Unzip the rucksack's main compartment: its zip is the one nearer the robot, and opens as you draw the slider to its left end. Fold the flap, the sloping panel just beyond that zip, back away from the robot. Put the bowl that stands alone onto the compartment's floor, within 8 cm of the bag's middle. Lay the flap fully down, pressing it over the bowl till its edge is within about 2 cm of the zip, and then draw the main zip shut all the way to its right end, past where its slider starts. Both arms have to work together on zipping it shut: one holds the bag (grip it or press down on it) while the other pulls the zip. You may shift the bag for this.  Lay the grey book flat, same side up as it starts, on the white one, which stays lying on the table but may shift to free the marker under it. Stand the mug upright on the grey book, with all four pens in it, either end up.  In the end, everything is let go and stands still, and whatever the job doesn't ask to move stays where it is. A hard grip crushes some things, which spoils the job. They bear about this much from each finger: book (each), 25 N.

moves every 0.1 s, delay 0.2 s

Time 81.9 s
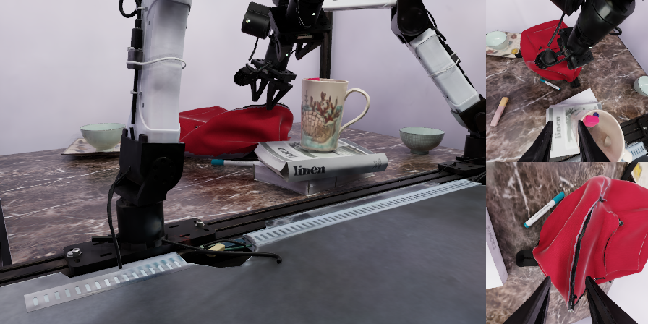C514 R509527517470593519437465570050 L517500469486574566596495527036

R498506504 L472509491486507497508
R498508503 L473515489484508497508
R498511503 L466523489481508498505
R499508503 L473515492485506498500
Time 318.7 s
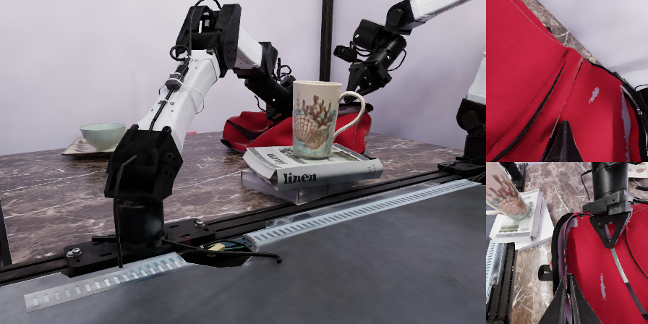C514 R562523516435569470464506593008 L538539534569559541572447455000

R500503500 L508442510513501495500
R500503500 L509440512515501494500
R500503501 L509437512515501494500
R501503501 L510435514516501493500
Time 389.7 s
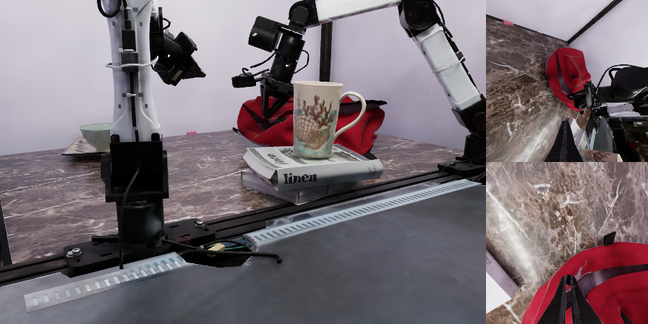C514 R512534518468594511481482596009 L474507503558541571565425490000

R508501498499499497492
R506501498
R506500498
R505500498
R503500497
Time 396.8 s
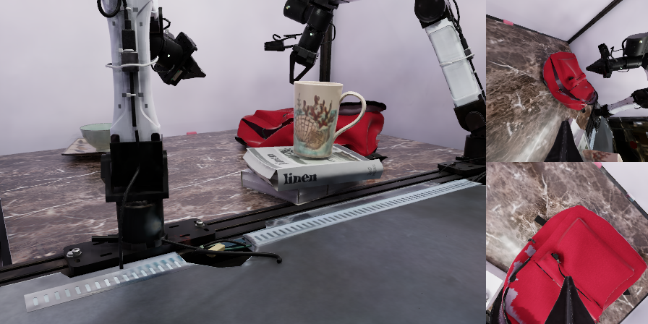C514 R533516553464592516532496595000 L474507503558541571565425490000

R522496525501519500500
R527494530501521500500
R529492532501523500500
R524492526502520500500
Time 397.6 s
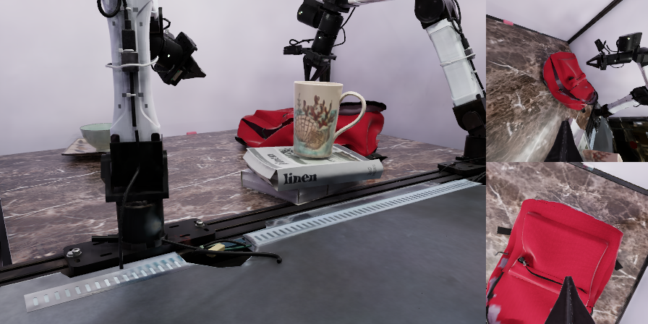C514 R547518569473593524566500575000 L474507503558541571565425490000

R522493526501515498500
R521494526501514498500
R516495519502510498500
R515494516502509498500
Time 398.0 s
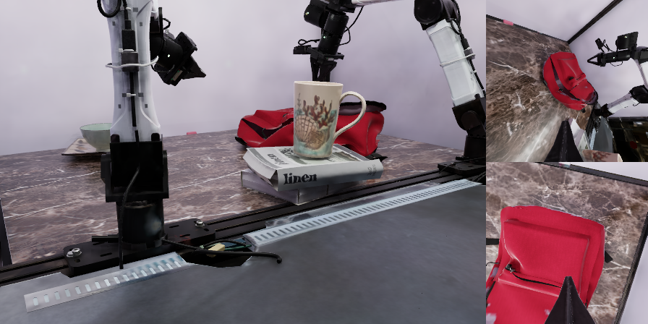C514 R552518577477594526576501565000 L474507503558541571565425490000

R512493514502508498500
R512493515502508498500
R512494515502507498500
R512494513502507498500
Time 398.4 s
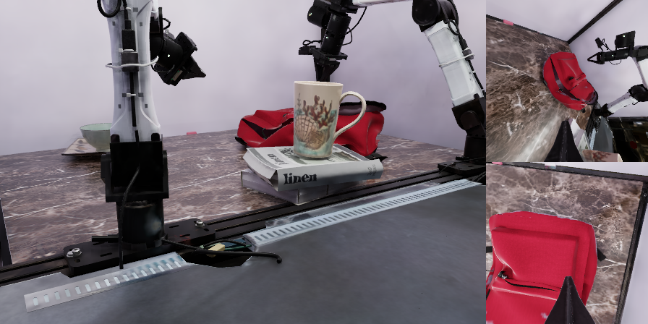C514 R554518580478594528580501560000 L474507503558541571565425490000

R511493512502506498500
R510492512502506498500
R510493512502506498500
R510494510502505498500
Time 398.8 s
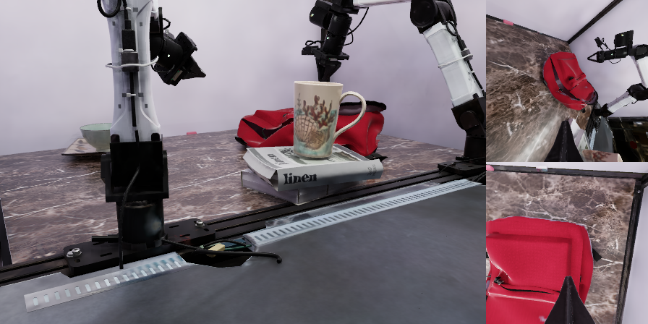C514 R556518583479594528583501556000 L474507503558541571565425490000

R508494507502504497500
R506493504502503497500
R505493504502502497500
R505494503502502498500
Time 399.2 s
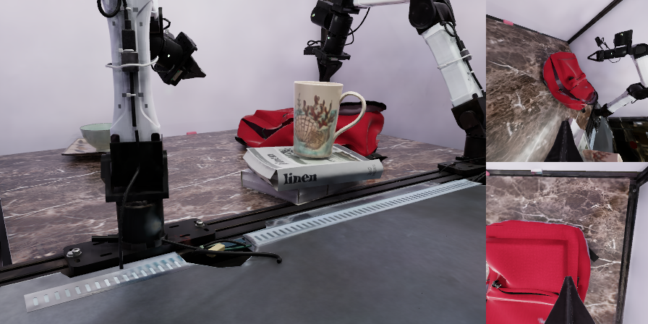C514 R557518585480594529584501554000 L474507503558541571565425490000

R505494503502502498500
R504494502502502498500
R503495502
R502497501
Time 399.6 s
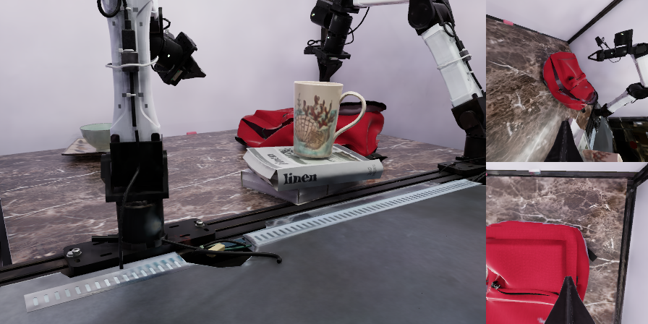C514 R558517585482594530585500553000 L474507503558541571565425490000

hold
hold
hold
hold
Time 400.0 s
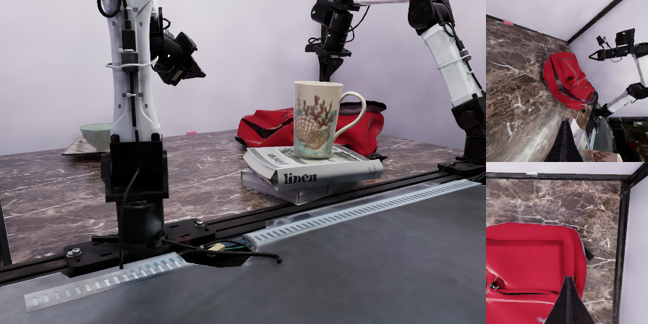C514 R559516585483594531585498553000 L474507503558541571565425490000

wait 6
R503508513501502501500
R506515526502505502500
R509521538504507503500
R508518535504507504500
R508519534504507504500
R509519533503506503500
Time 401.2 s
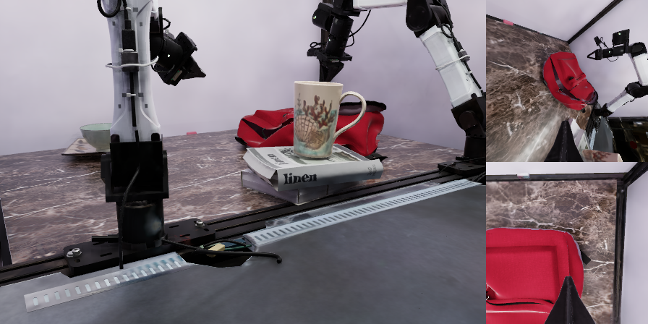C514 R562522594485593533588498547000 L474507503558541571565425490000

R511524537503507503500
R509520529502505502500
R505521528504504503500
R500521526506502504500
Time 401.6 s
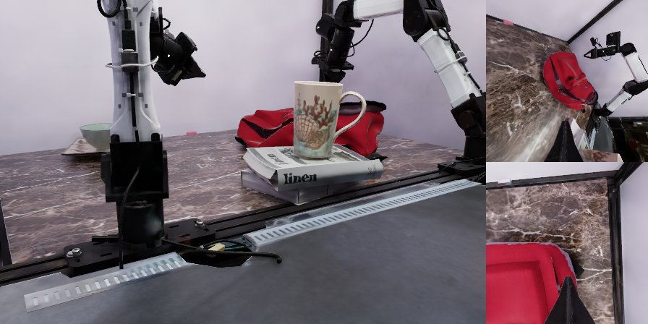C514 R566529602487593533591498541000 L474507503558541571565425490000

R498528521506501504500
R499539515504501503500
R502544505500502501500
R502543499498503500500
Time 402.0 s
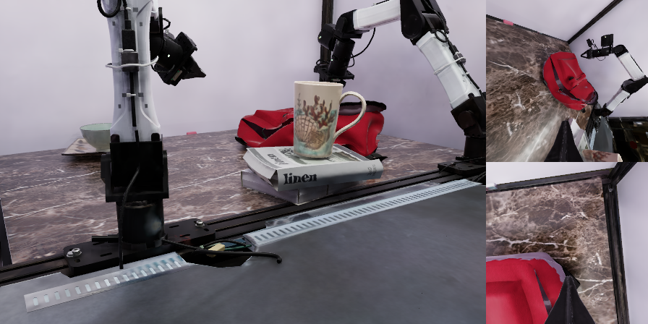C514 R567537606486592536592499539000 L474507503558541571565425490000

R500527500
R494517493498503500500
R488510486497503499500
R482506483498502499500
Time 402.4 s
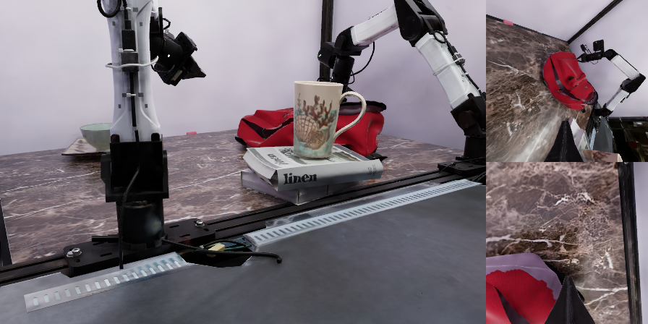C514 R568548604489594532593499537000 L474507503558541571565425490000

R476506480497501498500
R472506479497499498500
R473505482498499498500
R473502485
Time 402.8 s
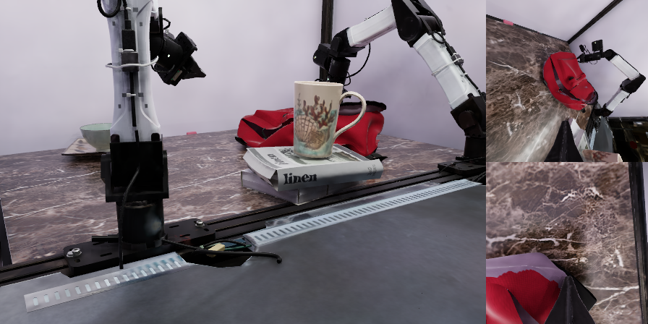C514 R563549601490594531594498535000 L474507503558541571565425490000

R472502483498497500500
R472503483498496500500
R479504484497496500500
R482505485497497500500
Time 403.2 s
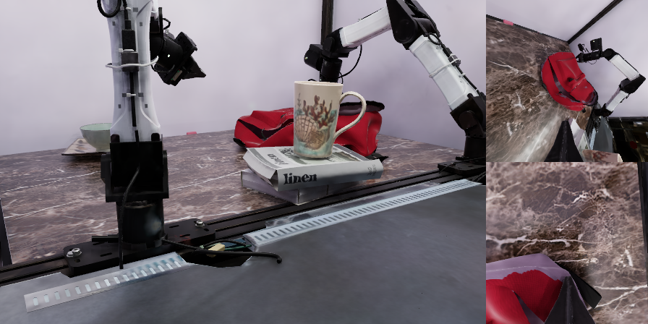C514 R558548600491594533594497535000 L474507503558541571565425490000

R483505485496497500500
R482505485496497500500
R480505484496496501500
R479505483497496501500
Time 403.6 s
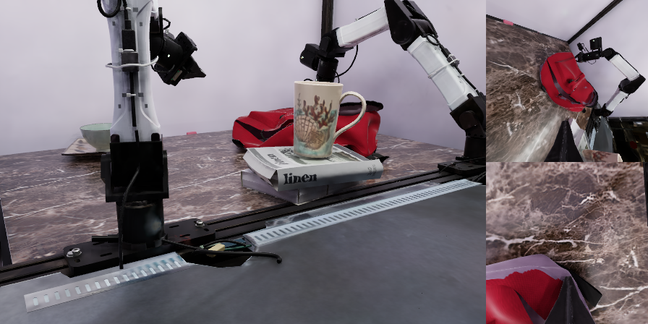C514 R555548599491594534594496535000 L474507503558541571565425490000

R479505483496496501500
R481505484496496501500
R484506485496496501500
R488506485496496501500
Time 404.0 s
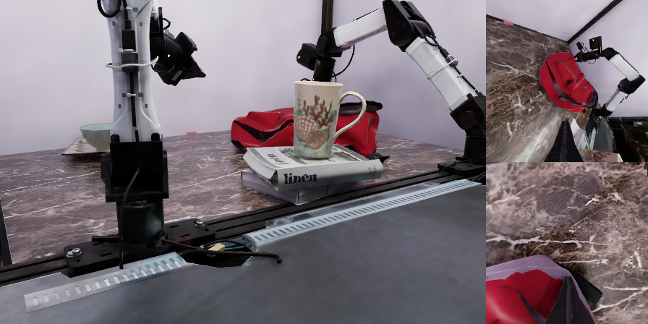C514 R553548598491594534593496535000 L474507503558541571565425490000

R489506485496497501500
R489506485496497501500
R489506485496497501500
R490506486496497500500
R492506488496497500500
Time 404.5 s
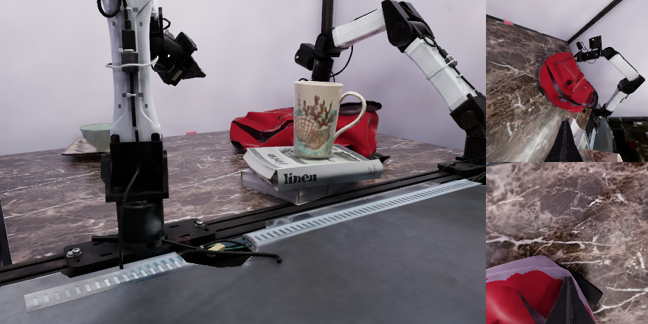C514 R551548598490594534593497536000 L474507503558541571565425490000

R496506491496498500500
R501505495497499499500
R504504499
R505502501
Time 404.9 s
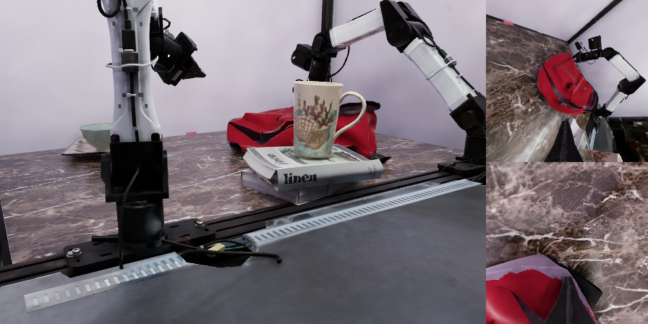C514 R548549595488594531592499539000 L474507503558541571565425490000

R505502501
R504501502
R503500503
R503500503
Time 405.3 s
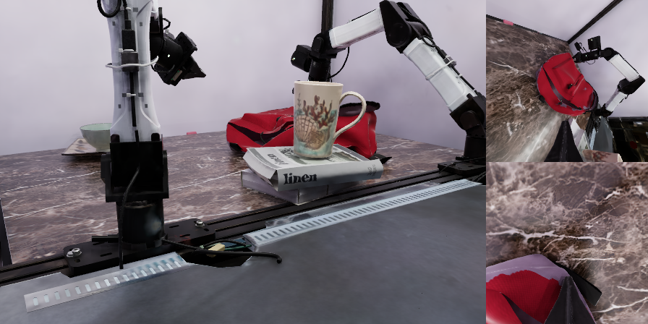C514 R548549594488595530592499539000 L474507503558541571565425490000

R503500503
R503499503
R502498503
R502498503
R501498503
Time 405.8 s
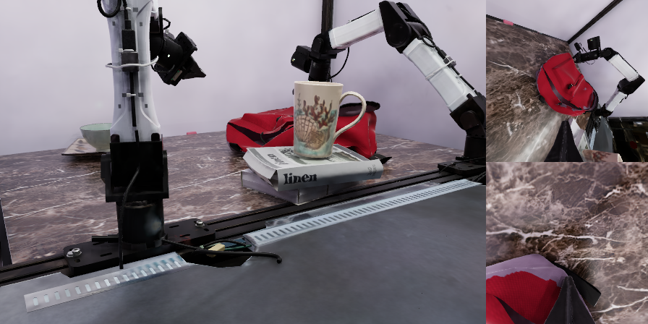C514 R549550594489595530592498539000 L474507503558541571565425490000

R501497502
R500497503
R500497503
R511491494497500497500
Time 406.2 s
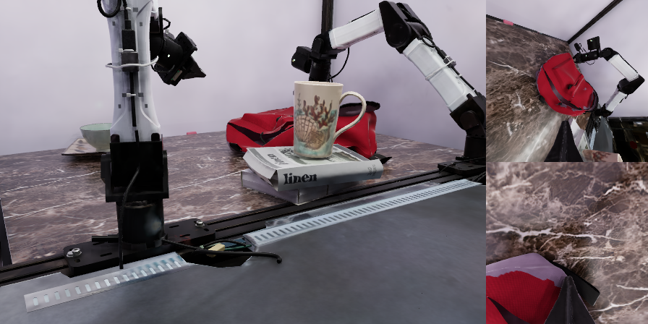C514 R549550594490595529592498539000 L474507503558541571565425490000

R522485486492499494500
R531480478489499491500
R529457477490496492500
R525436478494494493500
R511417483502487498540
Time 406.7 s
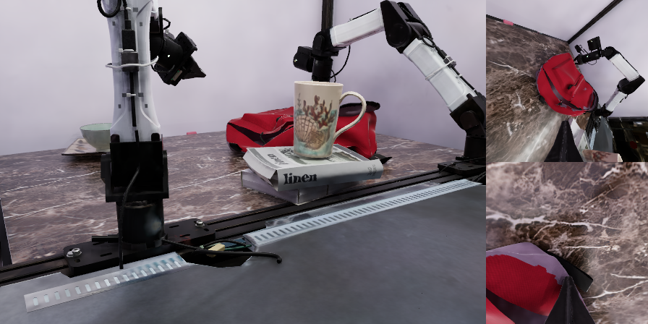C514 R556547588498598518591495540000 L474507503558541571565425490000

R503413485507481500540
R501425479510475500540
R497433476512472501512
R498444467511469499507
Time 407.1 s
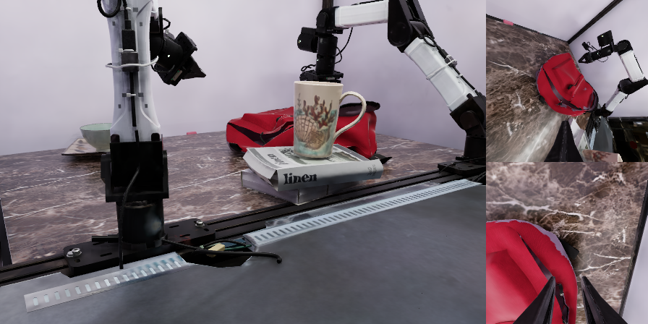C514 R558530586497598519586493551043 L474507503558541571565425490000

R500453462510468497500
R503462462509468495500
R505467463508469494500
R505467465510469494500
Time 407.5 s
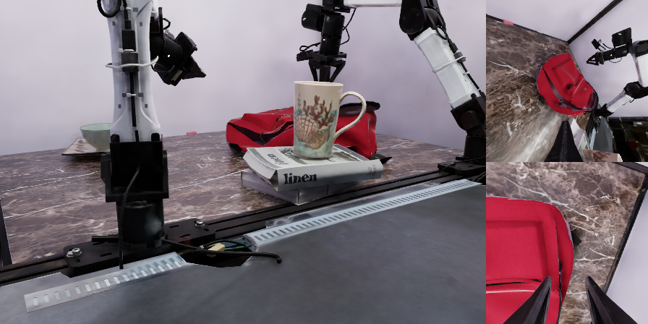C514 R557518575492597522568489573050 L474507503558541571565425490000

R504468466511469494500
R504469466513470495500
R502470467514470496500
R502475467516472497520
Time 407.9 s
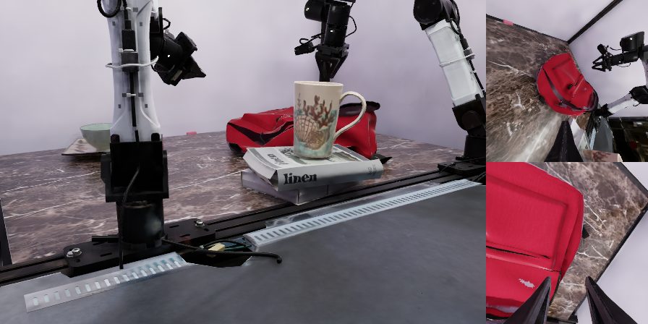C514 R558512564491597524543482589050 L474507503558541571565425490000

R499477468517473499520
R498481468518474501513
R497482469519475502500
R498487468519476502500
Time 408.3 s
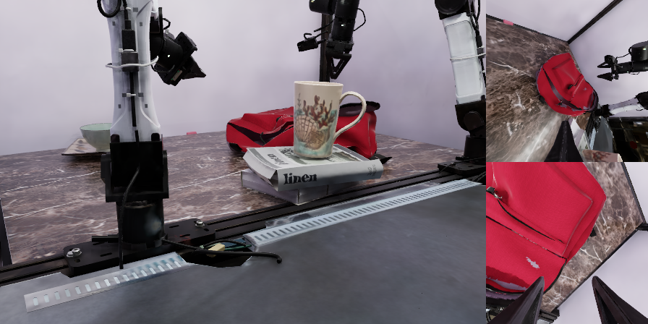C514 R561510550490596528516474595069 L474507503558541571565425490000

R498490466519476502500
R496490479515483503500
R498491480515484503500
R499493479514485503500
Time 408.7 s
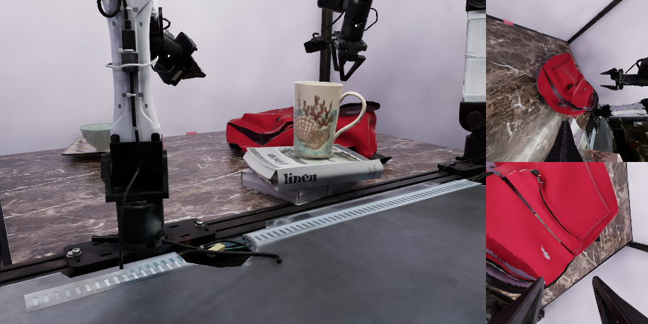C514 R562510537485593533491465593069 L474507503558541571565425490000

R501496479513486503500
R502495474512485503500
R502495473512485504500
R501497477511487503500
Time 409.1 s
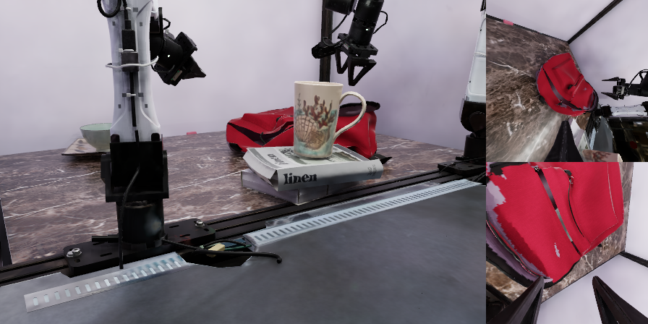C514 R564511529481591537477460588069 L474507503558541571565425490000

R501498474510486503500
R501498477509487504500
R501500475509487503500
R499497484507491504500
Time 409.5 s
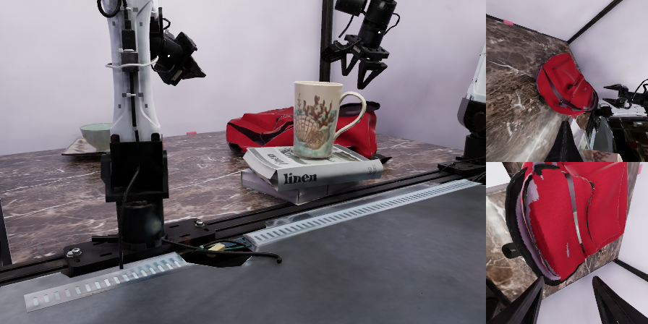C514 R566514519478590538462456581069 L474507503558541571565425490000

R497495488507492505500
R498496491507494505500
R499497489507493505500
R498496490506493506500
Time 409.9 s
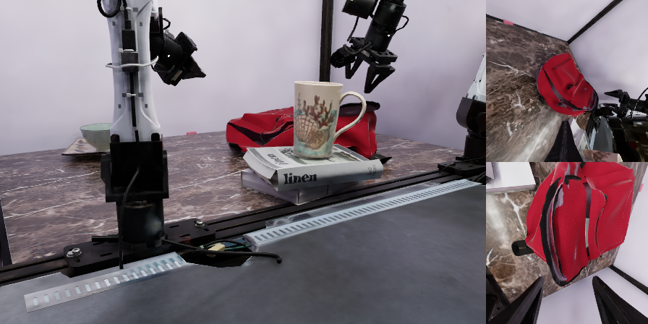C514 R567515512475589538453455576069 L474507503558541571565425490000

R497495493505495506500
R496495495505495506500
R495495494505496505500
R496496494505495505500
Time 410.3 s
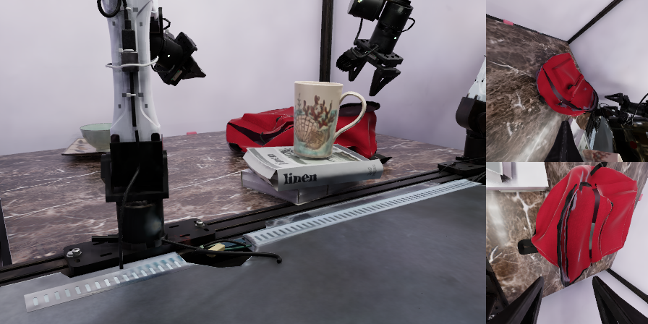C514 R568516508473589537448454572069 L474507503558541571565425490000

R496496495505496505500
R497496498505498506500
R497494501504499506500
R496494502504500506500
